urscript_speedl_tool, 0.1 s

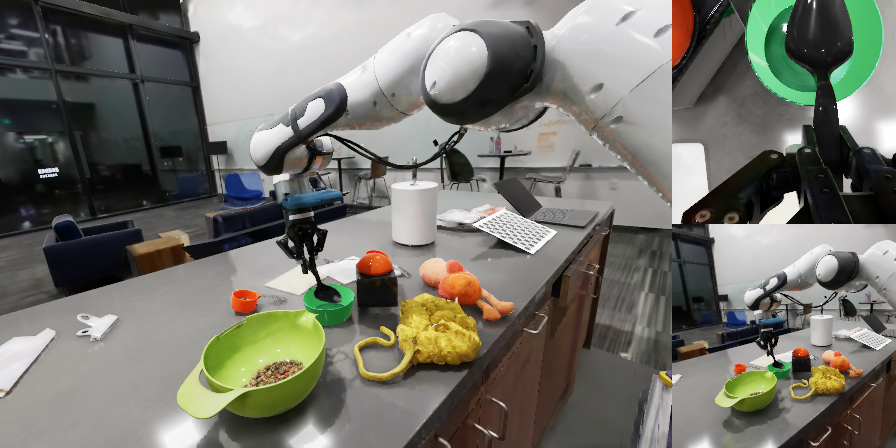R -85 291 694, 14 97 -22, -84 0 -54, 21. Camera 382, -2 26 97, 100 6 0

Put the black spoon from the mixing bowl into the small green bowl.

speedl(in_tool([-0.010, -0.003, 0.034, 0.00, 0.00, 0.00]), a=5)
rq_move(255)
